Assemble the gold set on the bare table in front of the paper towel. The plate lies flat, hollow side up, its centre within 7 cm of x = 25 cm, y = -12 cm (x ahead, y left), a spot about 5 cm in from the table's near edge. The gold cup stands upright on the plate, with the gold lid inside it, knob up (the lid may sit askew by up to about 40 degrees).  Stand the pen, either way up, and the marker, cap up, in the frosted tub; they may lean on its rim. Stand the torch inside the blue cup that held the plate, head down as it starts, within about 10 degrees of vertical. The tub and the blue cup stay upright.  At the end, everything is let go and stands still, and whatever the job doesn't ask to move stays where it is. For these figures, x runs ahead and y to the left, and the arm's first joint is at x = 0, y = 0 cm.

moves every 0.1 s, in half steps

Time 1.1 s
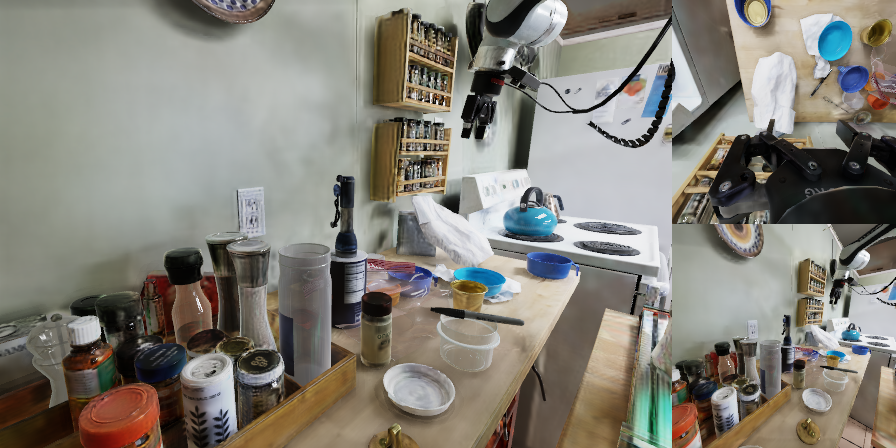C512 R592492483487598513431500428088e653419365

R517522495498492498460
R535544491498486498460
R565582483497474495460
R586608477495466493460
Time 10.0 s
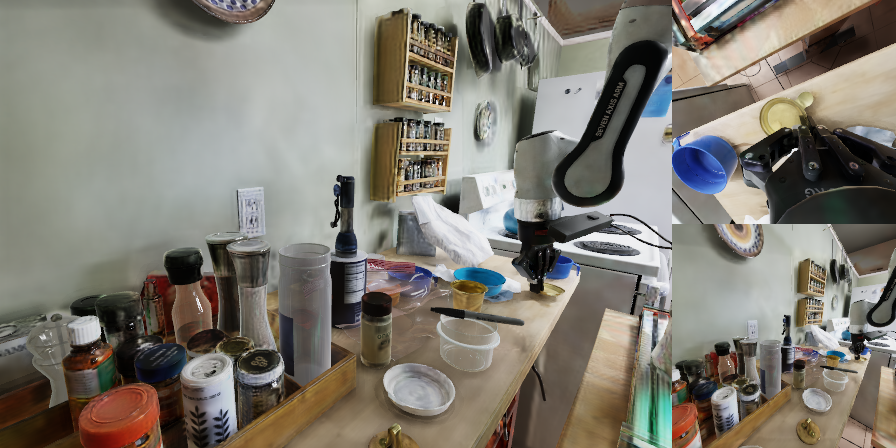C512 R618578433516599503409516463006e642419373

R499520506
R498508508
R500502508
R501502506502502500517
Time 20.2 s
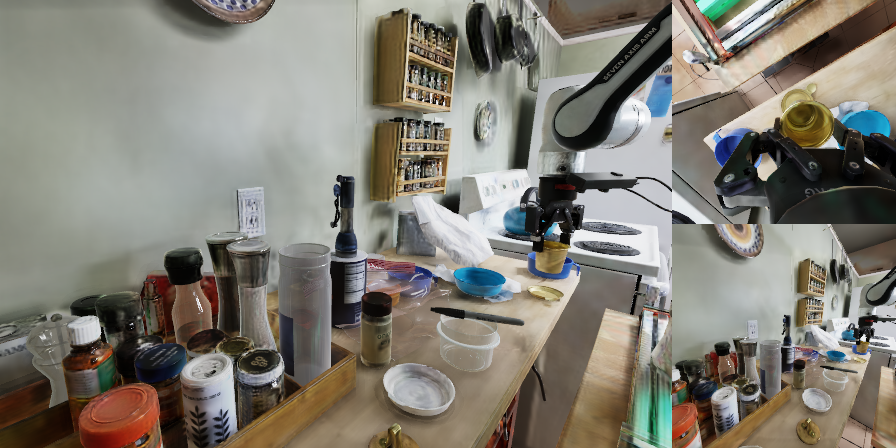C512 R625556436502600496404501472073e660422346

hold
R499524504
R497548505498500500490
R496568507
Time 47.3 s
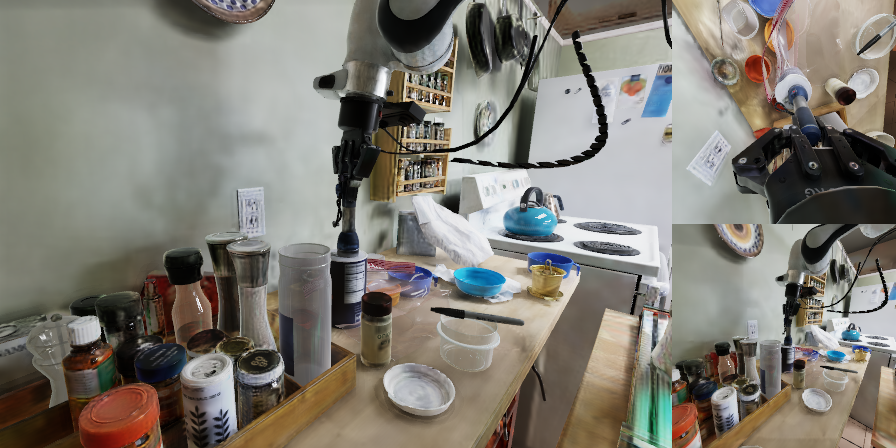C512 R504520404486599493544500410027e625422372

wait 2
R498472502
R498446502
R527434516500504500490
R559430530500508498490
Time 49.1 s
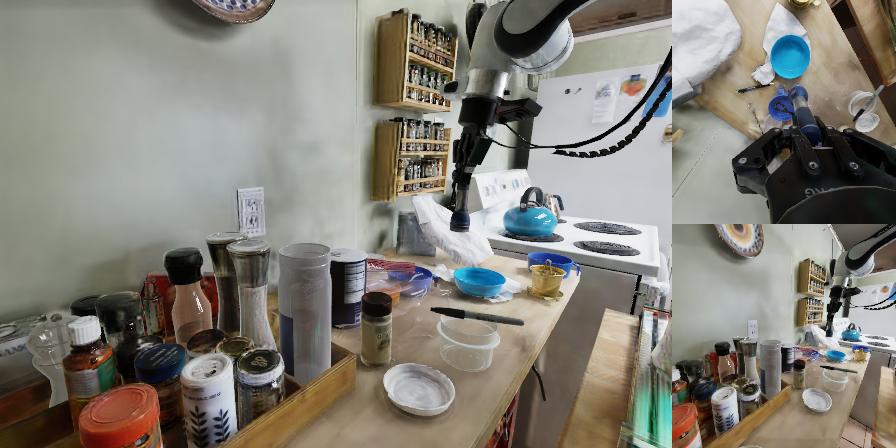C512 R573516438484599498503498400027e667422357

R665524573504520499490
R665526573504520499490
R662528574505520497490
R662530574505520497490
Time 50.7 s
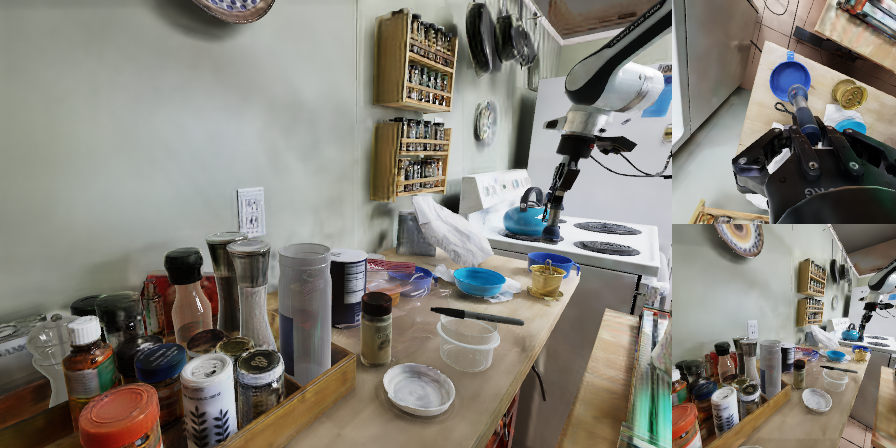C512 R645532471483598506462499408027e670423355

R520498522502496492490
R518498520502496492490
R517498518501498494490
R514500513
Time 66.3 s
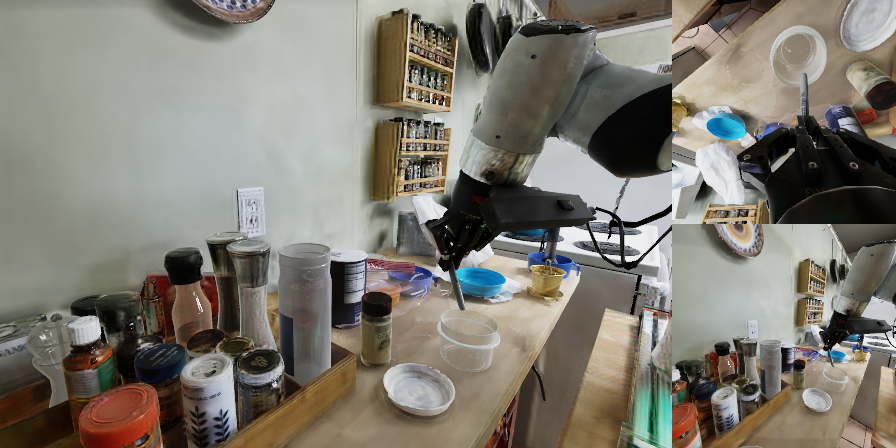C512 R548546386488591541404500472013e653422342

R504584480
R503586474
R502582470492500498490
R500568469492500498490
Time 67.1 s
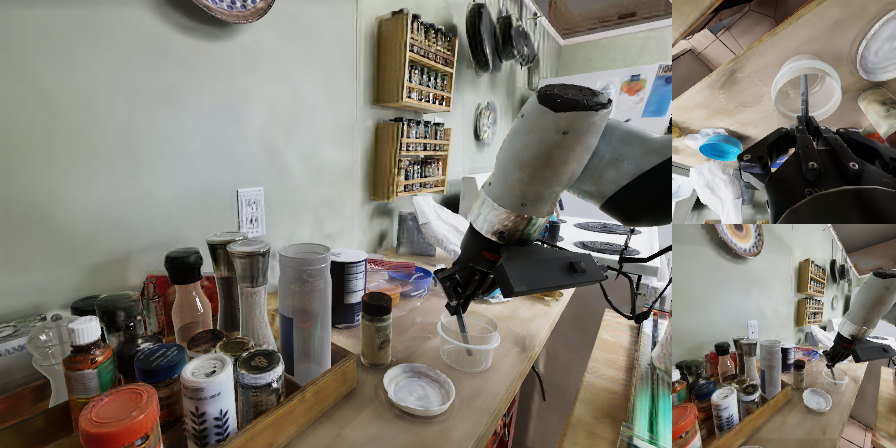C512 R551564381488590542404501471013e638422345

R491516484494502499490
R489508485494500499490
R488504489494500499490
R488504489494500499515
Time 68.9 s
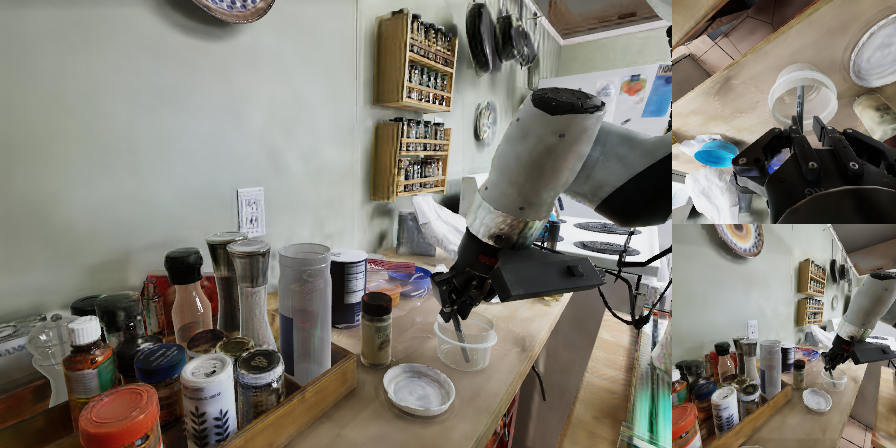C512 R549566379488591539404499471027e635421349

R504502501
hold
hold
hold
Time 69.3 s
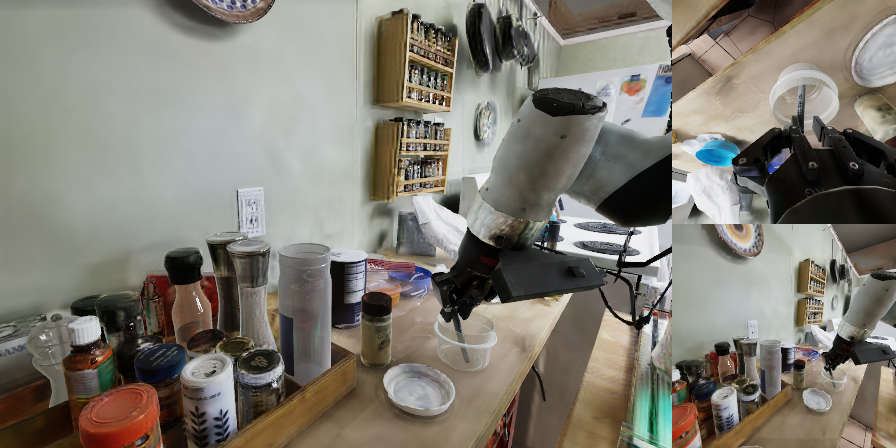C512 R550566379488591539404500472027e635421349

hold
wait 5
R499472494
R502444488500502498500
R503404484
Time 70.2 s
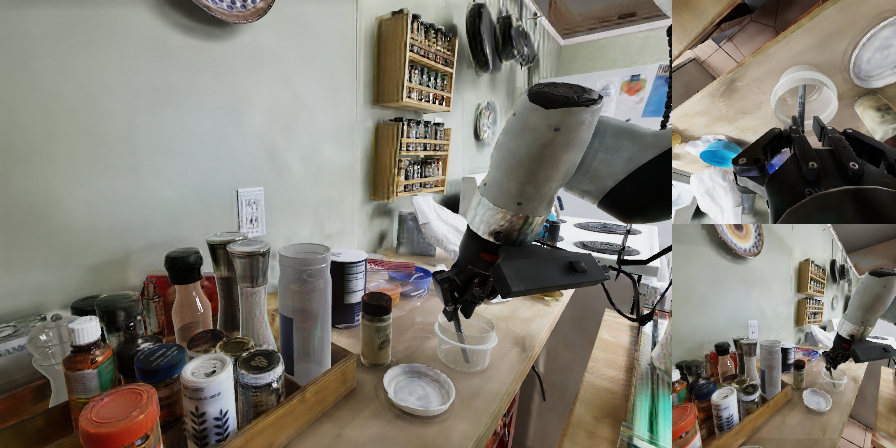C512 R551564378491592538404501474027e638421349

R503370486
R505374536495496503500
R509394586489496502500
R515430636482496500500
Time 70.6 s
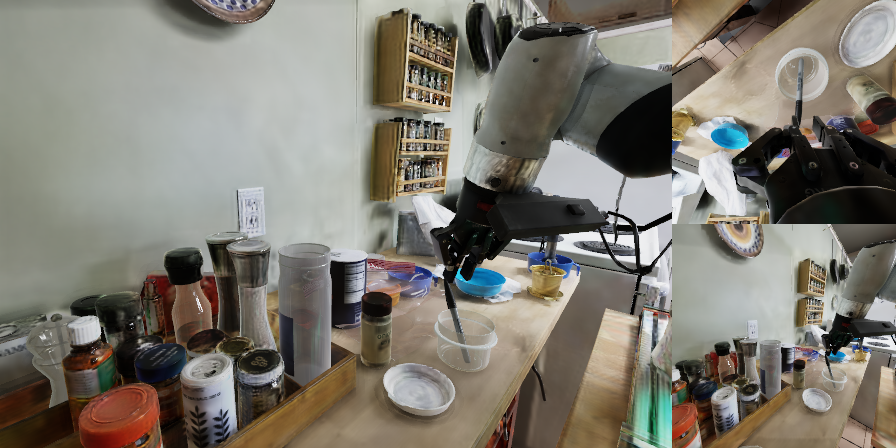C512 R550548384492593536404502474027e652421347

R520466659476496497500
R520486661473496494500
R512494660470496496500
R500496659470496498500
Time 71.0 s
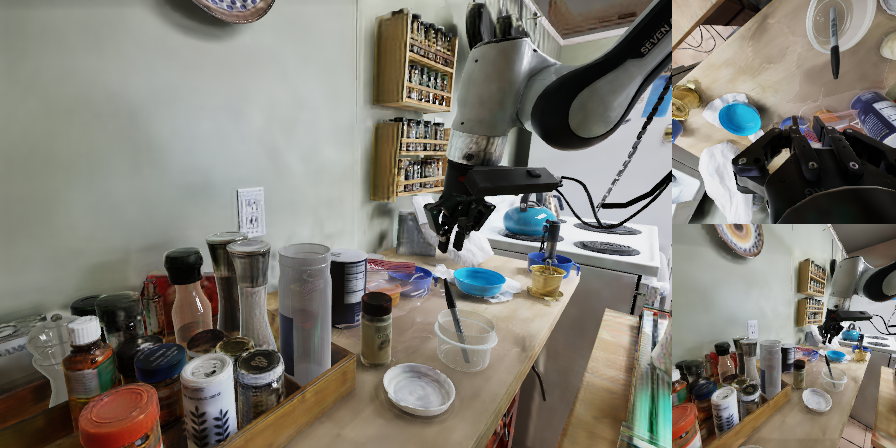C512 R556545410496597525404503474027e652420354

R489494661470496498500
R487494665470496496500
R485494664468496496500
R482494666470496496500
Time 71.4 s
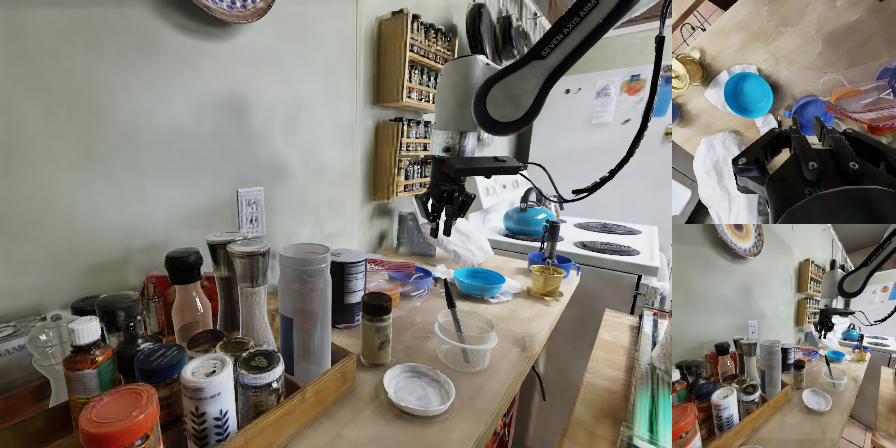C512 R559544431499599513404503474027e644419364

R480496669470496496500
R478518665474496497500
R477538663476496499500
R475574642481496502500
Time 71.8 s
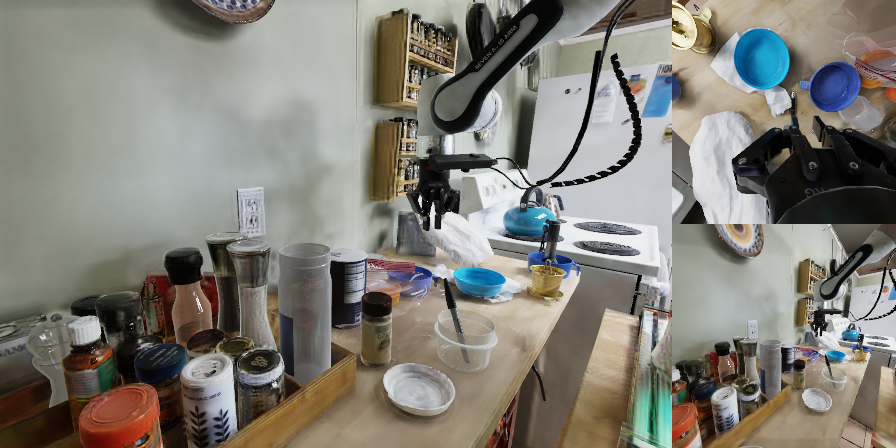C512 R561547459504600500404504474027e630422382

R472598625487496503500
R470596596493496505500
R466580577496496507500
R463542552500496510500
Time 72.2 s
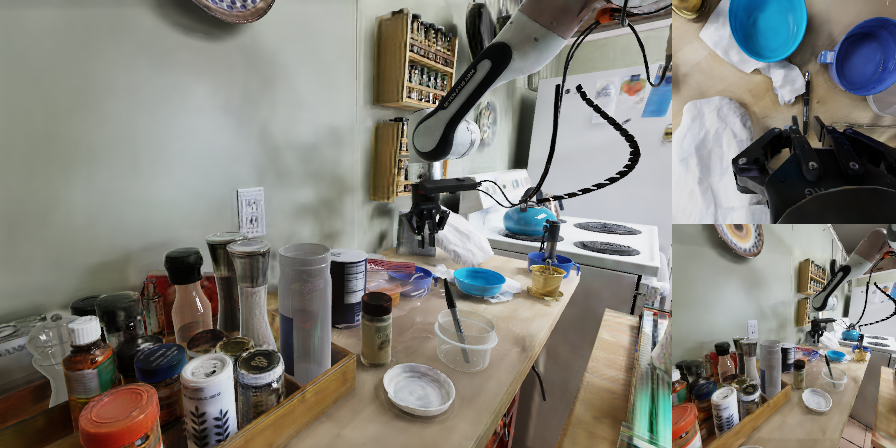C512 R563563472508600495404506473027e619429396

R463510533502496513500
R465486521502498513500
R466476516501498515500
R469476512502498513500
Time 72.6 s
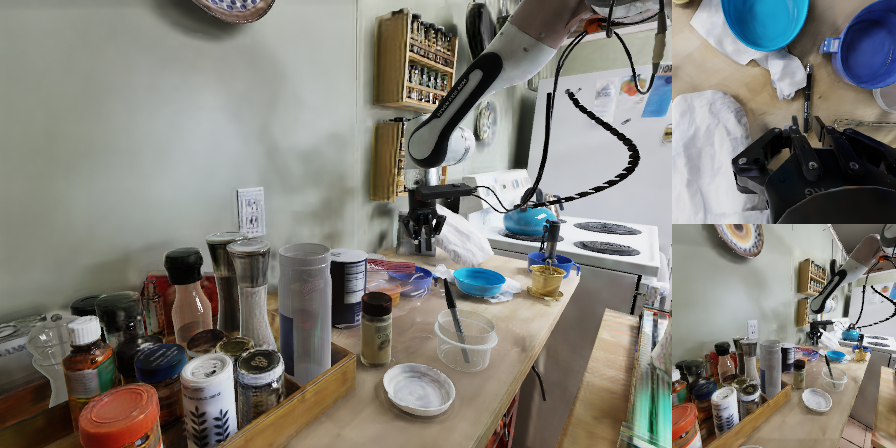C512 R561566474507600494404505473027e617432399

R471478510502498513500
R478482508502498511500
R485488503500498508500
R494492499
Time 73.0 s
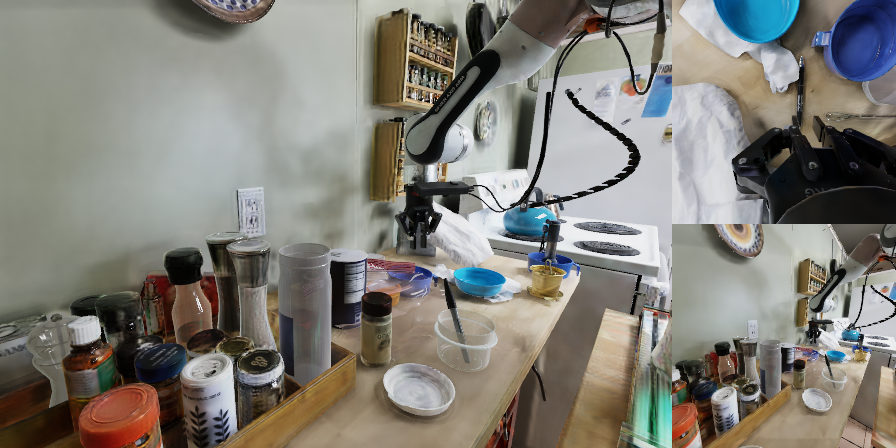C512 R558564476503600495404501472027e617432399

R499494496
R501494496
R503496495
R503498495
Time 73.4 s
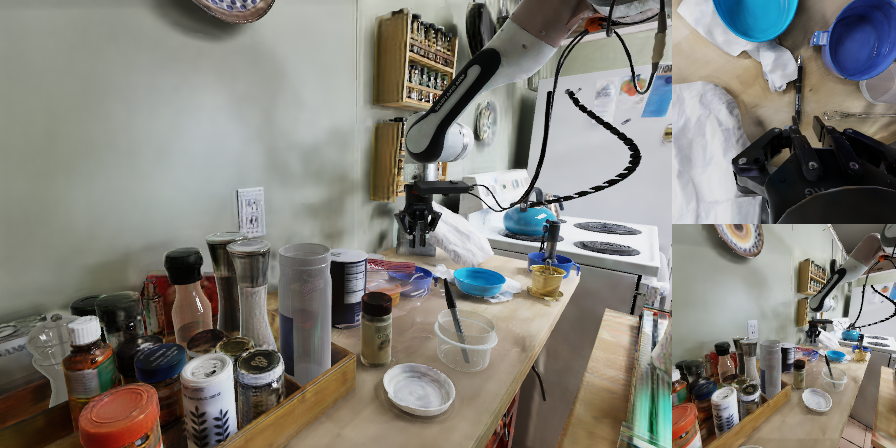C512 R557563476502600495404500472027e617432399

R505500495
R505502495
R505502495
R503500496
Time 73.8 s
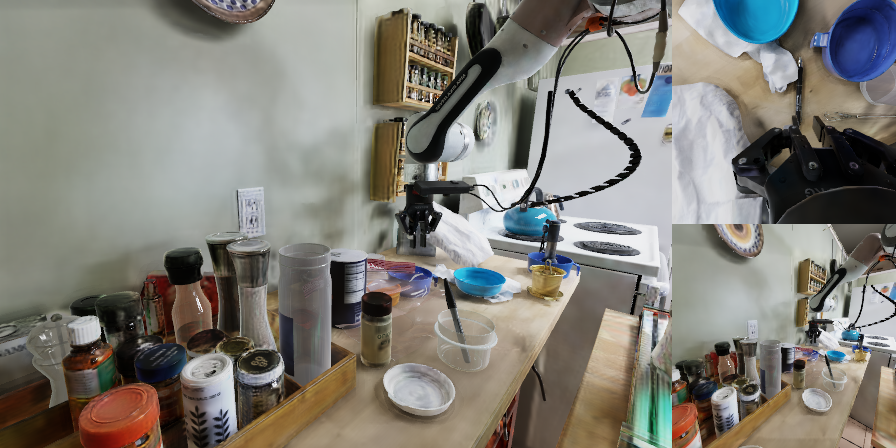C512 R558563475502600495404500472027e617431399

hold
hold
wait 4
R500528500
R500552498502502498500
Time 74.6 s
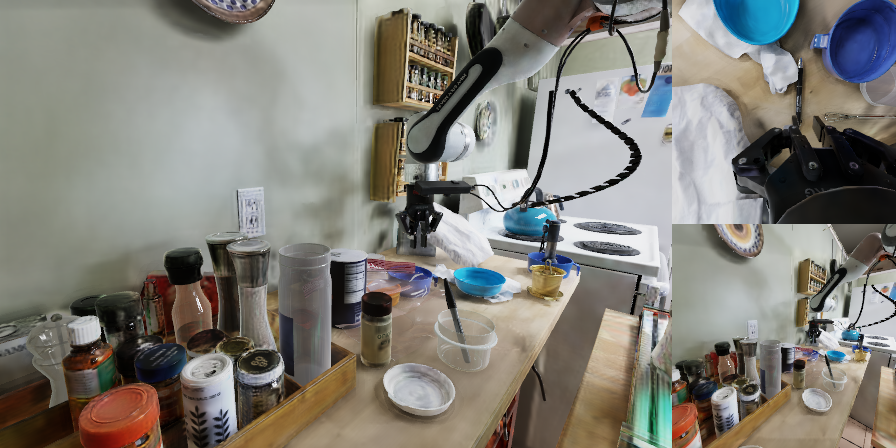C512 R558563475502600495404500472027e618431398

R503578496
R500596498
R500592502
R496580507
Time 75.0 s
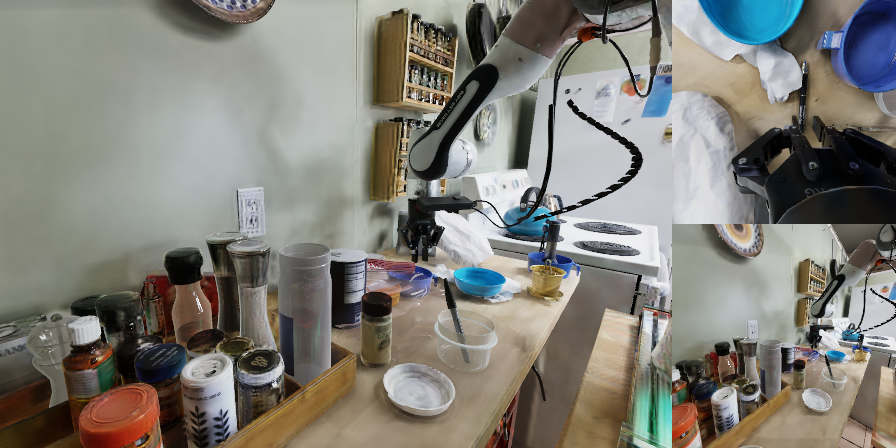C512 R559574473502600495404500471027e615434402

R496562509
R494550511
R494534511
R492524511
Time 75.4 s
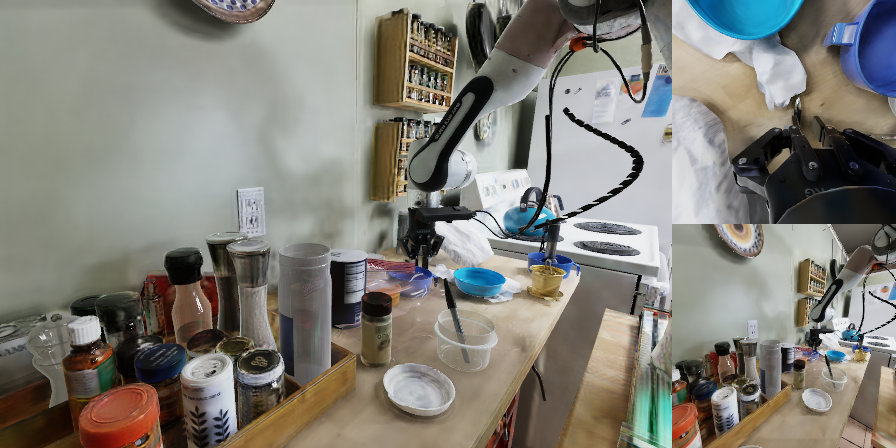C512 R559580473502600495404500472027e613436404

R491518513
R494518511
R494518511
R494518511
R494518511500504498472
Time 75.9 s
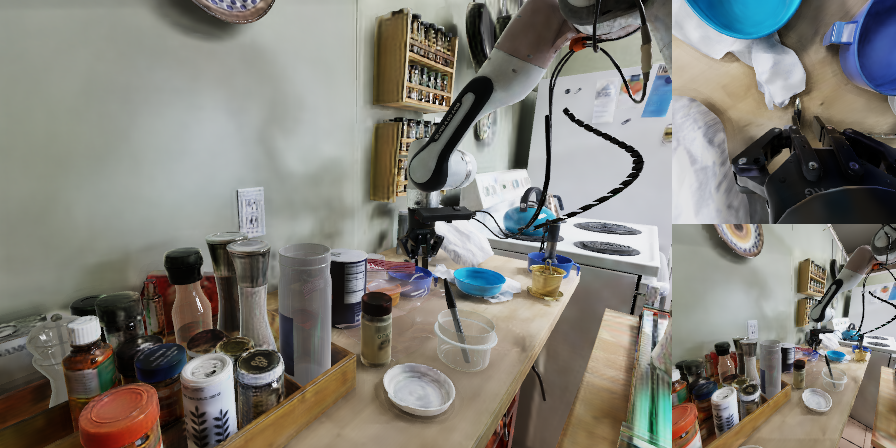C512 R559579473502600496404500472026e613436404

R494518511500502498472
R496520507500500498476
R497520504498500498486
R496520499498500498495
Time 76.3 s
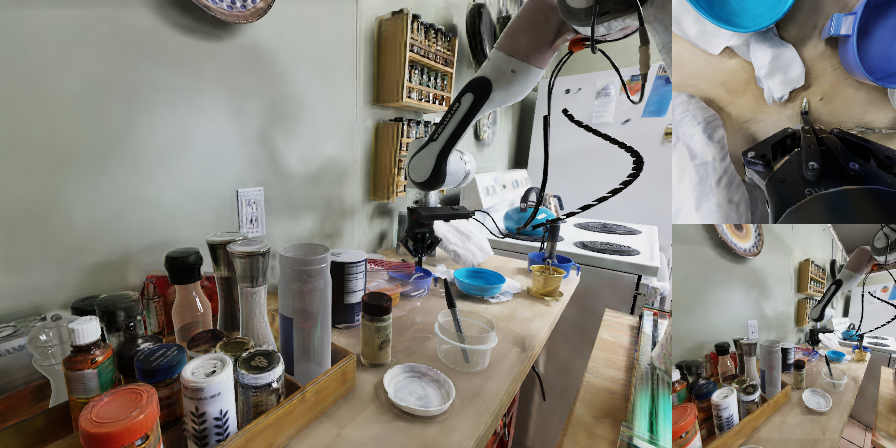C512 R559579475501600496404500473000e613437405

R498522498
R498522498
R498522498
R498522498
R498522498
R498522498
R498522498
R498522498
R498522498
R498522498
R498522498
R498522498
R498522498
R498522498
R498522498
R498504498
R500486500
R499474504508498500528
R498462508516498501528
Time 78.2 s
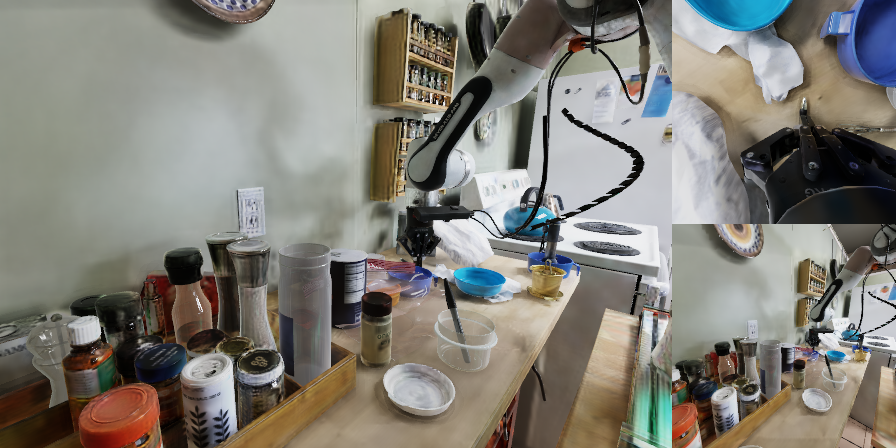C512 R558579475501600496404500474003e613437405

R500462512529498506524
R502466509537500508515
R508470502541500508505
R513472498541500508500
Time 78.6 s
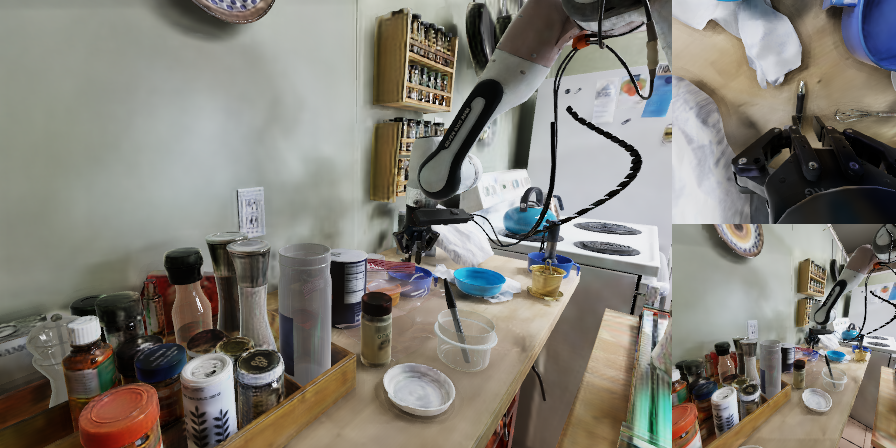C512 R555577480496599516404500473027e612435402

R513472497541500508500
R511472498539500510500
R510474492525500507500
R508478489513500505500
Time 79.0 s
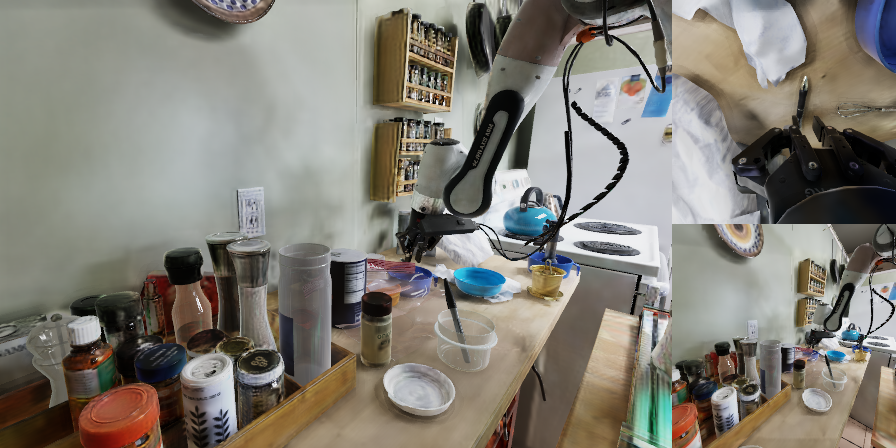C512 R556575481492594533404501473027e609435397

R508482491506500501500
R511482496
R511484496
R511484496
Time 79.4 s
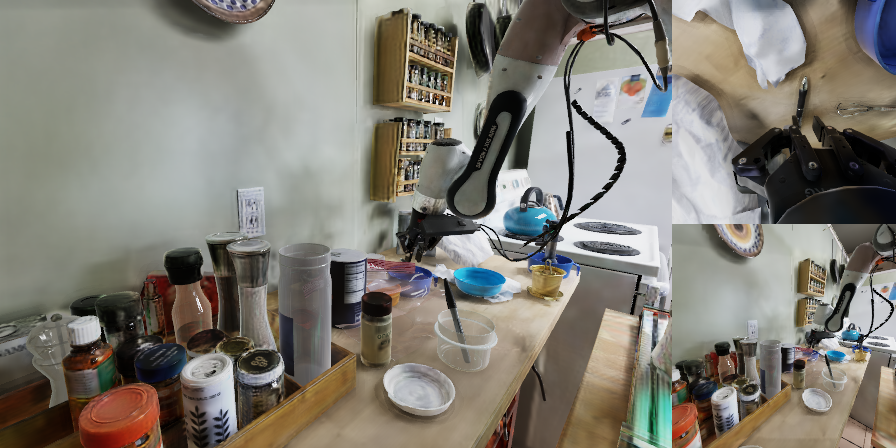C512 R556575481491593535404501474027e608435396

R507486493
R506488493
R503490495
R503494496
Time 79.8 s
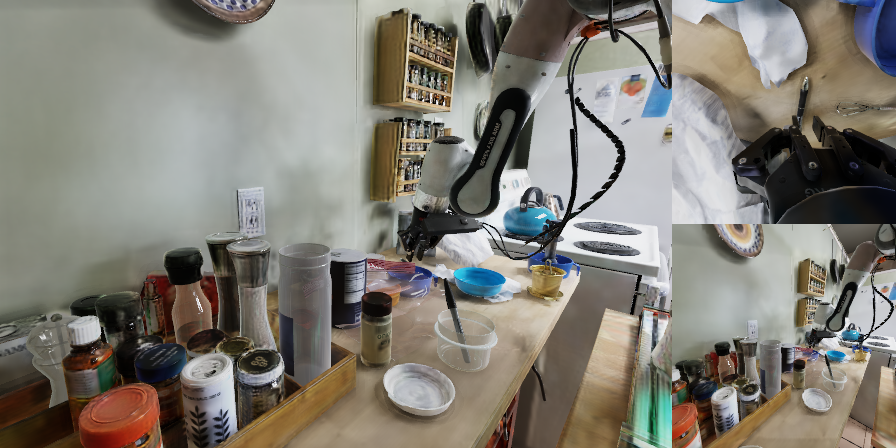C512 R557574480491593535404501473027e609434395

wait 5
R501508504
R501512506
R500518508498502500500
R500522508
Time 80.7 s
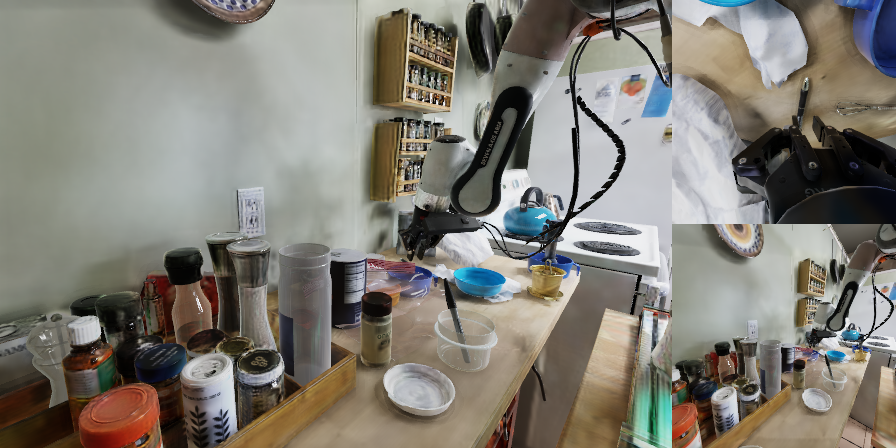C512 R557573480491593535404501474027e609433395

R500528508
R496532507
R494534507
R490534508
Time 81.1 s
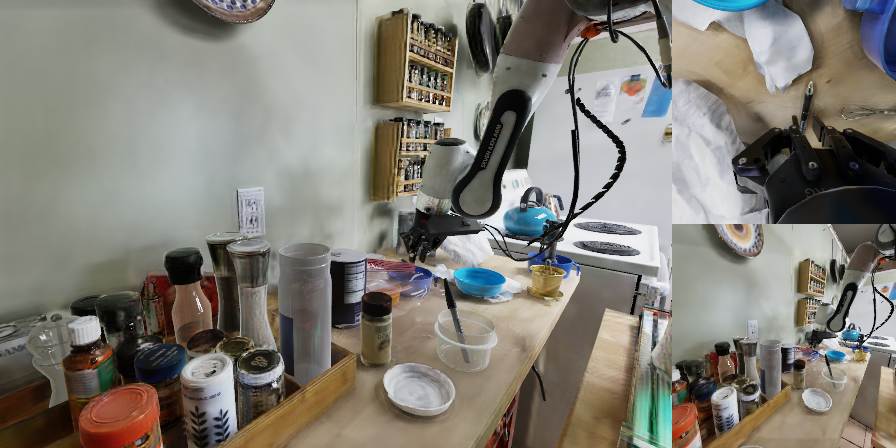C512 R558575480492594534403502474027e609434395

R488530510
R487530512
R487530512
R485528513
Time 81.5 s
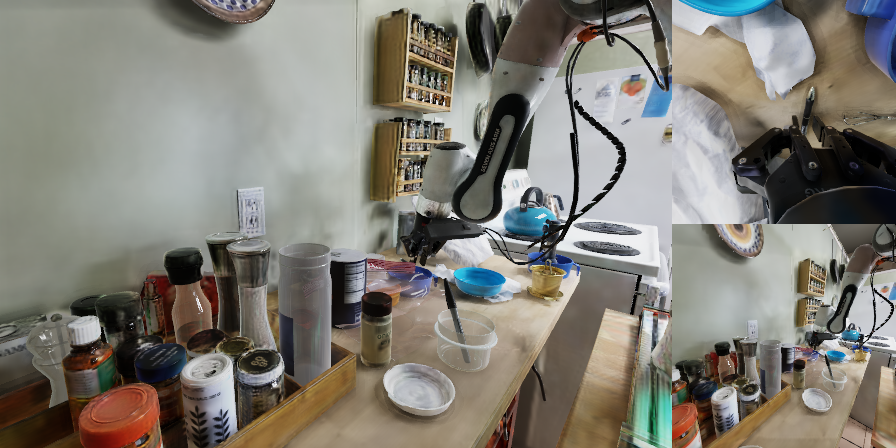C512 R559578479492594534403502474027e607435396

R485528513
R485526515
R485524515
R485524515
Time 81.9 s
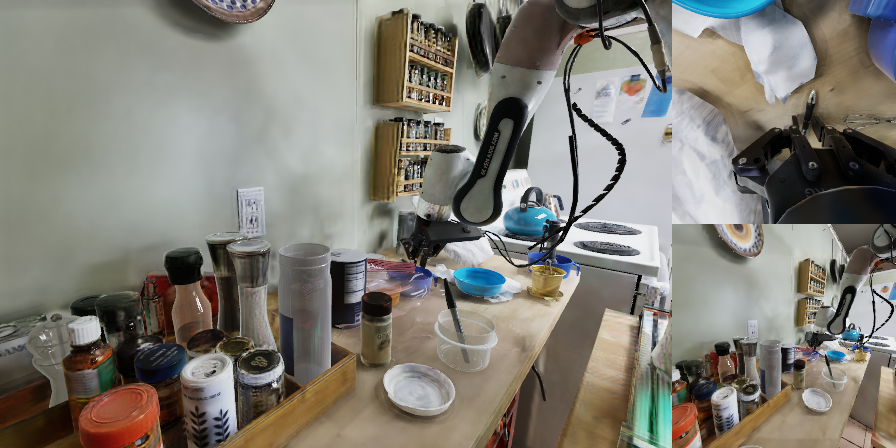C512 R559579479492594534403502474027e606436397

R485524515
R485524515
R485524515
R485520515
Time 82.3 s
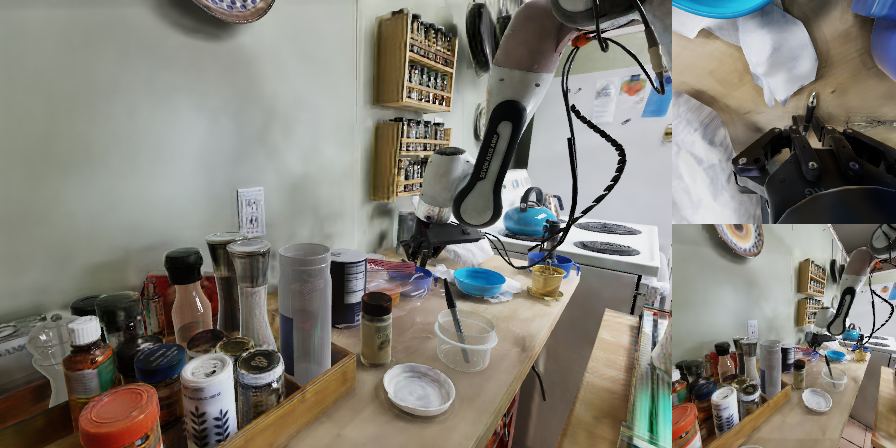C512 R559580479492594534403502474027e605437397

R485518515
R485516515
R485514515
R485514515
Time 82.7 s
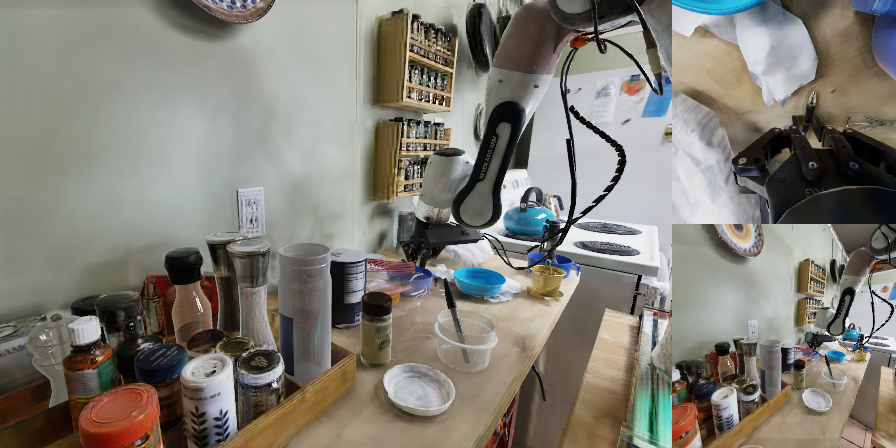C512 R558581479492594534403501474027e605437397

R489514512
R500500500
R500500500
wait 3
R500498500
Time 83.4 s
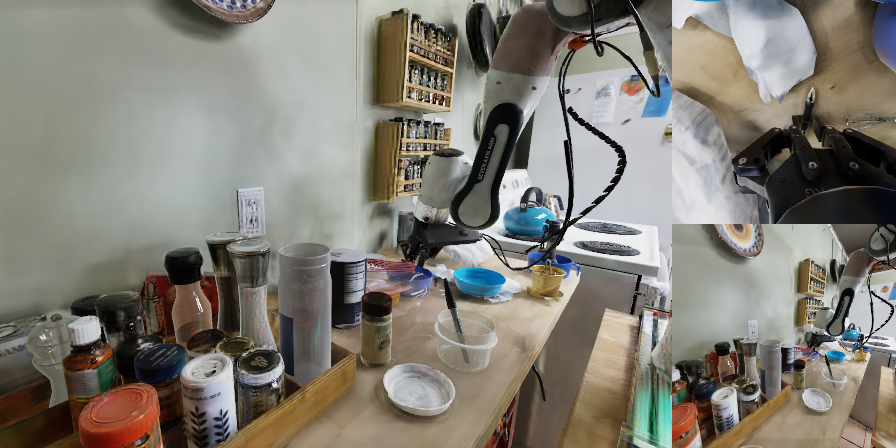C512 R557581480491593535403501474027e605438398

R500498500500500500472
R500498498500500500472
R500498498500500500476
R500498498500500500486
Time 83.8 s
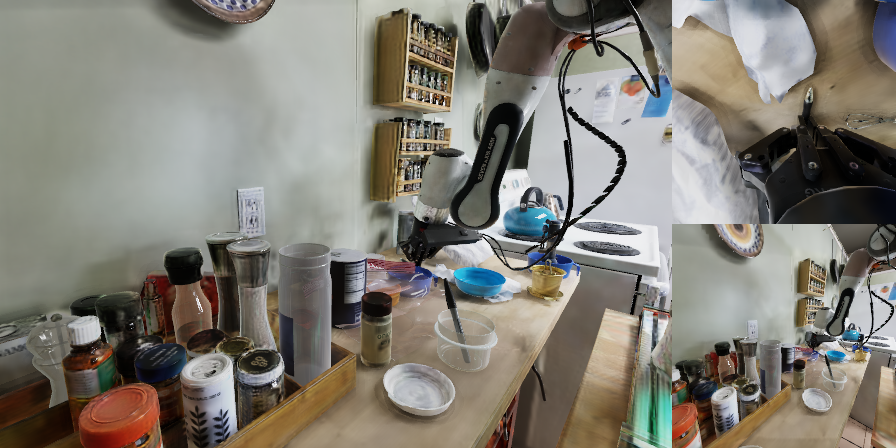C512 R557581480491593535403501474010e605438398

R500498498500500500490
R500498498500500500490
R500498498500500500490
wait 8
R502474498
R502448498
R504422491
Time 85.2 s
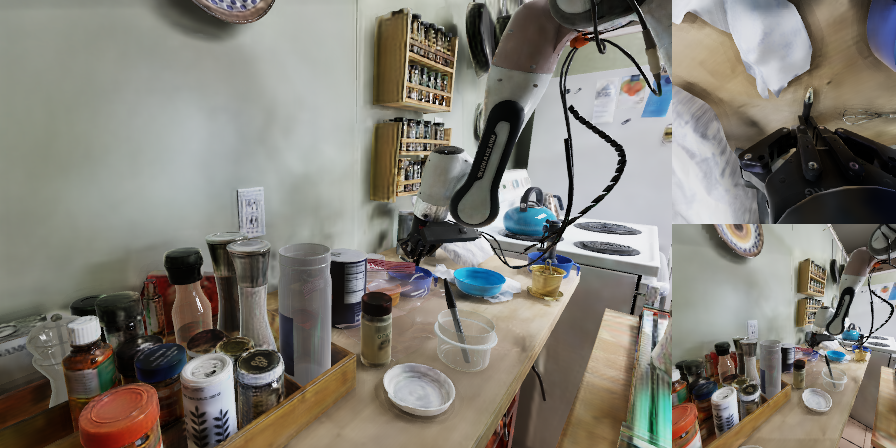C512 R556578481490593535403500474010e606436397

R508408479
R513398446
R517394418497498495490
R521396388491498494490
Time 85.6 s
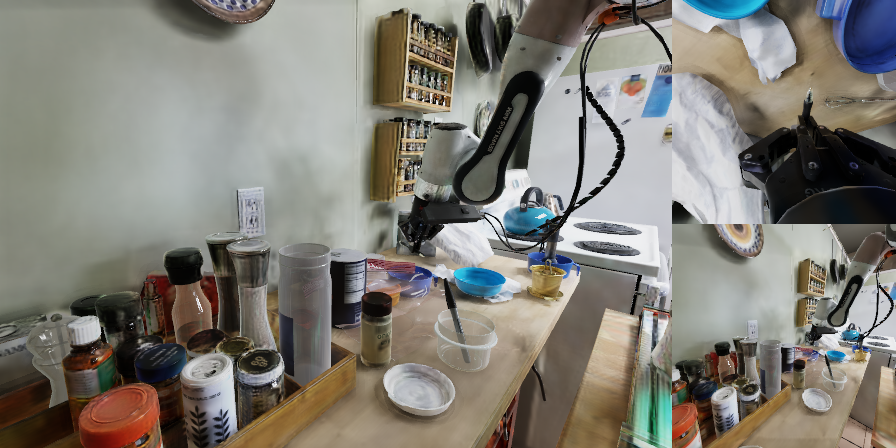C512 R555564475491593535403500474010e616428390

R525398370485498493490
R528406355473498490490
R528414344462498488490
R523422337452496486490
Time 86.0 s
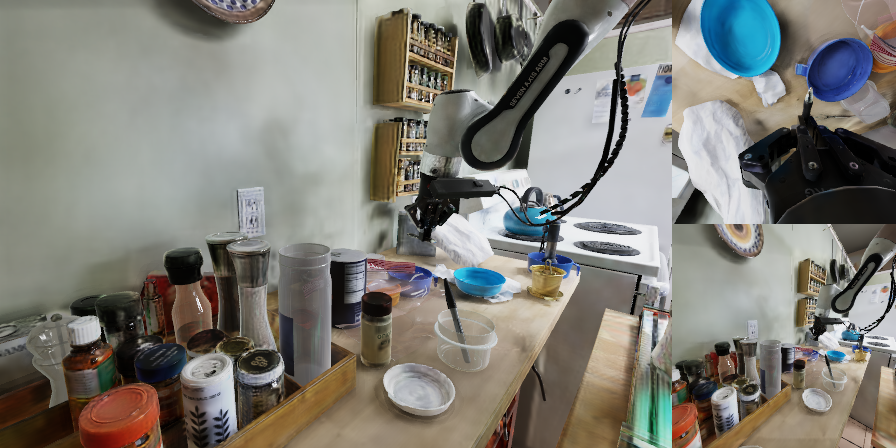C512 R557552455496597522403501475010e633421379

R519428337448494485490
R516432342446492485490
R512434349446492485490
R506434360446492485490
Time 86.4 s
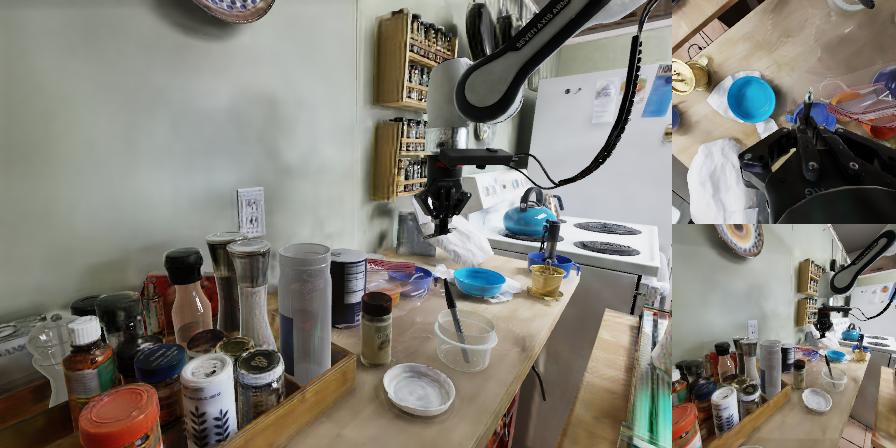C512 R560542431503600495404502474010e645419373

R501436365446494485490
R498438371446494483490
R495440374446494483490
R494444378446494483490
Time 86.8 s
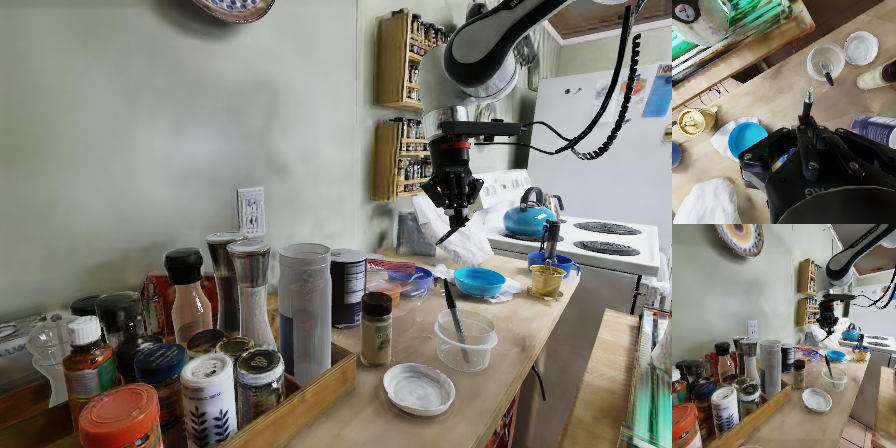C512 R561534409511594468404501472010e647419373

R492448380444494484490
R491462384448494485490
R489478385452494484490
R489500392462494486490
